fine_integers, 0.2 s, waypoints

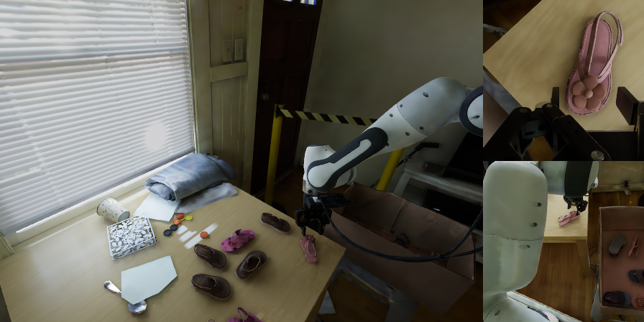R 570 127 54, -29 13 -95, 40 92 0, 62. Camera 176 702 754, 73 -45 -52, -51 -86 3
57031,12718,5402,-5762,-27674,-941,6197

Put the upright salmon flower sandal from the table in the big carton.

57315,13034,3650,-5618,-27738,-835,6179
